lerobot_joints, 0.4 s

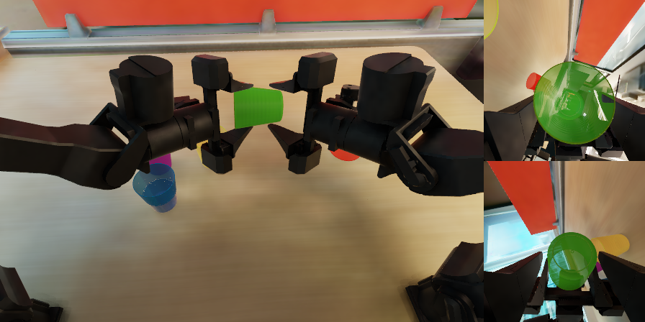R joints 36 67 26 26 -6 101, 292 -77 184, 72 64 -25, -32 0 -95, 71. L joints -46 88 39 37 7 -104, 297 -29 179, 58 -78 -21, 34 -1 94, 67. Camera -55 -1 465, 63 -3 -77, -5 -100 0
{"right_j1.pos": 35.7, "right_j2.pos": 66.5, "right_j3.pos": 26.3, "right_j4.pos": 25.9, "right_j5.pos": -5.6, "right_j6.pos": 101.0, "right_grip.pos": 82, "left_j1.pos": -45.8, "left_j2.pos": 88.1, "left_j3.pos": 38.9, "left_j4.pos": 36.7, "left_j5.pos": 7.4, "left_j6.pos": -104.0, "left_grip.pos": 78}

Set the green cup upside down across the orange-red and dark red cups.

{"right_j1.pos": 35.5, "right_j2.pos": 67.4, "right_j3.pos": 26.5, "right_j4.pos": 27.0, "right_j5.pos": -6.0, "right_j6.pos": 100.8, "right_grip.pos": 59, "left_j1.pos": -46.3, "left_j2.pos": 87.9, "left_j3.pos": 39.0, "left_j4.pos": 36.4, "left_j5.pos": 6.8, "left_j6.pos": -103.9, "left_grip.pos": 67}
